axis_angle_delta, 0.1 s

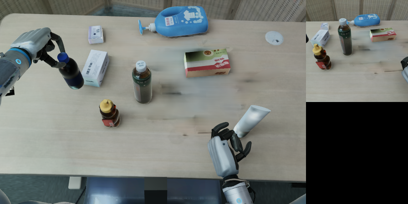R 262 -225 142, 59 -53 -61, 67 74 1, 70, tips -46 80 124, -60 139 133, -60 81 85, -71 68 75, -75 71 47. L 434 282 239, 10 -52 -85, 98 18 1, 27, tips -12 93 116, 4 120 138, 8 93 80, 28 73 79, 49 83 86. Camera 11 7 834, 45 2 -89, 4 -100 0

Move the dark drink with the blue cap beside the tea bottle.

right position: 0.0 0.0 0.0; gripper: 7.7; thumb: 0.0 0.1 0.0; index: 0.0 -0.1 0.0
left position: -0.2 -2.3 -0.5; rotation: -0.90 0.37 -0.22 0.3; gripper: 0.0; thumb: 0.0 0.0 0.0
